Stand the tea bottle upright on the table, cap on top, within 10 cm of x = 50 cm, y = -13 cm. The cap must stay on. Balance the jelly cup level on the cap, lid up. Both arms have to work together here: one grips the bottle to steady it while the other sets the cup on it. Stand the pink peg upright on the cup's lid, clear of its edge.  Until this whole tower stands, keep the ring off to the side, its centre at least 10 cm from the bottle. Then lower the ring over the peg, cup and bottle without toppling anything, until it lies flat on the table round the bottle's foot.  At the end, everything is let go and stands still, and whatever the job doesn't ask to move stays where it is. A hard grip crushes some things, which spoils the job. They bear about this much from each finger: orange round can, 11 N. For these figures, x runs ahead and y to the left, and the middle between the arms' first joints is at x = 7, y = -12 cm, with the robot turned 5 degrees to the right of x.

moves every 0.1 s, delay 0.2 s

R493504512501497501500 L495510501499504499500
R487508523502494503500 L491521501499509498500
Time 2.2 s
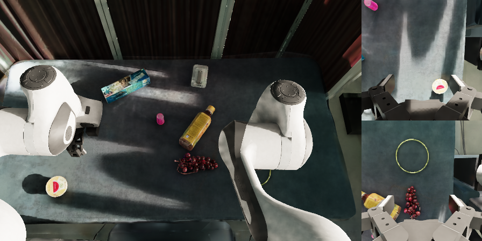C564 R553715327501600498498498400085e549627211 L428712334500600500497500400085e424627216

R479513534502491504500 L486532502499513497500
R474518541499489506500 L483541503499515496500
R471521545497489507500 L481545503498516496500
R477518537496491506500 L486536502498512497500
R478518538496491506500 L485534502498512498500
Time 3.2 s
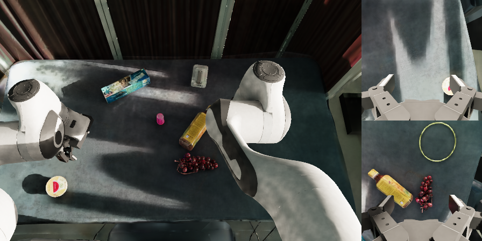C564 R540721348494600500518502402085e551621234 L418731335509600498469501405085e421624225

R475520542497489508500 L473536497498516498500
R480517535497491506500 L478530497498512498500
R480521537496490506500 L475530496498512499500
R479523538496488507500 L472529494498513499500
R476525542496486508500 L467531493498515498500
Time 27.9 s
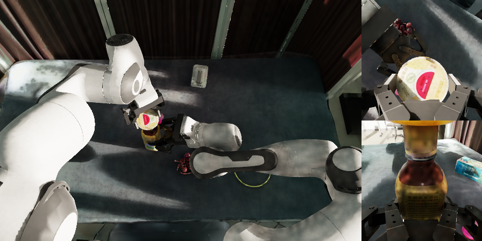C564 R471763360411543518519499598054e610693300 L472733360514596478416500446076e431622269

R502502499 L505501498
R502502499 L504501498
R502502499 L502501499
R502502499
R502502499
R502502499
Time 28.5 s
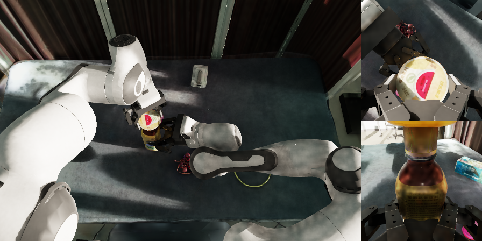C564 R471763360411543518519499598054e610693300 L473733359514597478416500446076e431622269

R502502499
R502502499
R502502499
R502502499
R502502499
R502502499
R502502499 L498501500500500500509
R502502499 L499501500500500500509
R502502499 L499501500500500500508
R502502499
R502502499 L500498502
R502502499 L500498502
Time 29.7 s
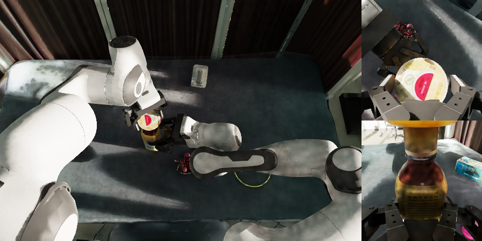C564 R471763360411543518519499598054e610693300 L473734359514596478416499446085e431622269

R502502499 L500498502
R502502499 L499498502
R502502499 L499498501
R502502499 L499498501
R502502499 L500492501
R502502499 L500486501
R502502499 L499479501
R502502499 L498474500
R502502499 L492472506498501500500
R502502499 L488473514497503500500
R502502499 L482489523496505500500
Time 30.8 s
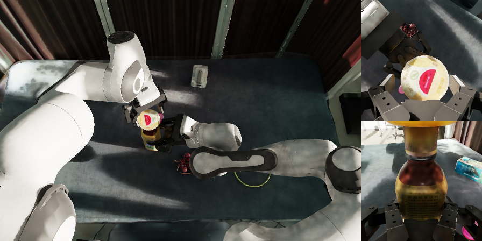C564 R471763360411543518519499598054e610693300 L473728361515597479416501446085e431622269

R502502499 L480507531495508500500
R502502499 L480521534494509500500
R503502499 L485534537493510500500
R503502499 L491540539492510500500
R503502499 L496542540492511499500
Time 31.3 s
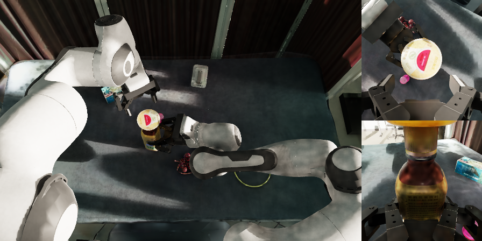C564 R471763360411543518519499598054e610693300 L465727371515596476413502451085e432625276

R503502499 L505541539492511499500
R503502499 L513540538492511498500
R503502499 L518539537492511498500
R503502499 L517529528493509498500
R503502499 L521529525493509498500
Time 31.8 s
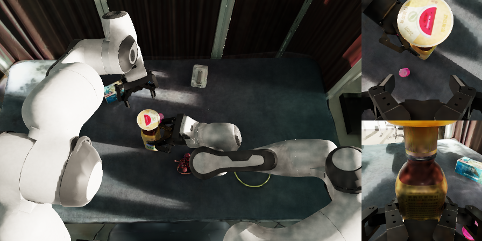C564 R471763360411543518519499598054e610693300 L466741383513594468408500461085e438633293

R503502499 L524530523493509498500
R503502499 L528533523493509498500
R503502499 L523528519494508498500
R503502499 L519533514494507498500
R503502499 L515534509494507498500
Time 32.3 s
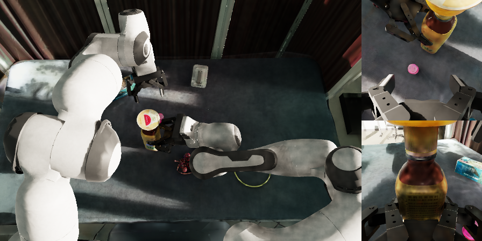C564 R471763360411543518519499598054e610693300 L473750390511592463405499469085e442643305

R503502499 L512533505495507498500
R503502499 L510530503495506498500
R503502499 L509524502496505498500
R503502499 L507520501496504498500
R503502499 L505517500497504498500
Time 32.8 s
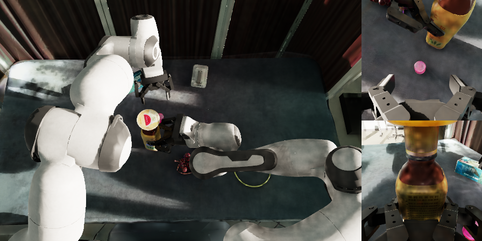C564 R471763360411543518519499598054e610693300 L476761392509591459403499474085e445651312

R503502499 L504515499497503498500
R503502499 L503515498497503498500
R503502499 L503515498497503498500
R503502499 L504516498497503498500
R503502499 L504515499498503498500
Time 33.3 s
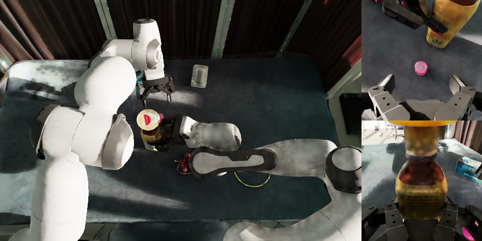C564 R471763360411543518519499598054e610693300 L477764391509590458403499476085e446654313

R503502499 L504513500498503498500
R503502499 L504510501499502498500
R503502499 L504508502
R503502499 L504507502
R503502499 L504507502
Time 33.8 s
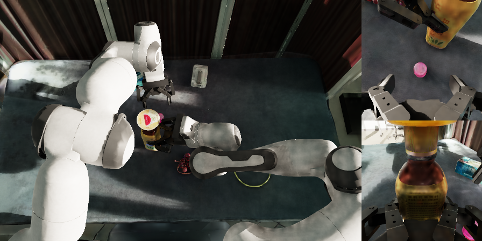C564 R471763360411543518519499598054e610693300 L477766391509590457403499477085e446655314

R503502499 L504507502
R503502499 L503506502
R503502499 L502504502
R503502499
R503502499
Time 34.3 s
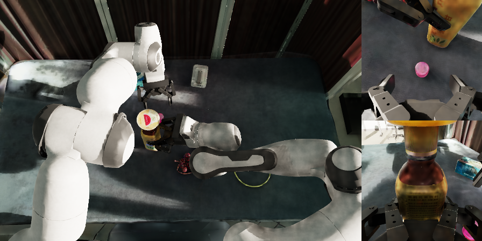C564 R471763360411543517519499598054e610693300 L478768391510589456402500478085e446656315

R503502499 L500497499
R503502499 L499497499
R503502498 L499498498
R503502498 L499498498
R503502499 L499498498
R503502499 L499498497
R503502498 L499498497
R503502498 L499498497
R503502498499500499531 L499498497499500500477
R503502498499500499531 L499498497499500500477
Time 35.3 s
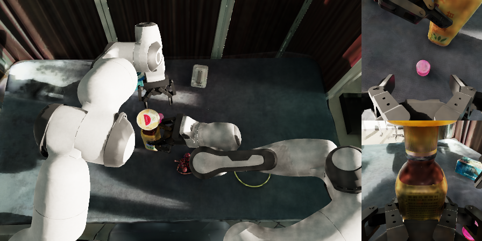C564 R471763360411543517519499598054e610693300 L478768392510589456402500478085e446657316

R503502498499500499531 L499498497499500501480
R502498501500500500521 L499498498499500501495
R500493503500501501509 L499498498
R499492503
R499492503
